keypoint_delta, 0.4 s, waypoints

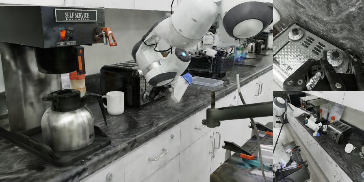R 72 343 1203, -27 65 71, -49 54 -68, 40. Camera 405, 0 26 97, 100 0 0

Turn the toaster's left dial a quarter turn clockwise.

R491514509497499498502494508
